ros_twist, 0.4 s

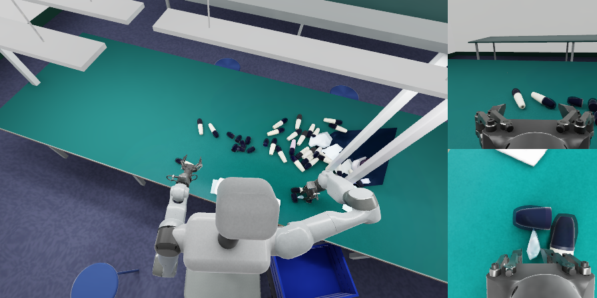R 351 -508 12, -4 13 -99, 97 22 -1, 34. L 528 213 211, 95 -13 -27, -14 -99 -1, 89. Camera -115 21 1454, 49 0 -87, 3 -100 1

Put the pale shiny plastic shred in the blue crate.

right_twist: {linear: {x: 0.001, y: 0.002, z: 0.007}, angular: {x: 0.00, y: 0.00, z: 0.00}}
right_gripper: {position: 0.029}
left_twist: {linear: {x: 0.000, y: 0.000, z: 0.000}, angular: {x: 0.00, y: 0.00, z: 0.00}}
left_gripper: {position: 0.089}
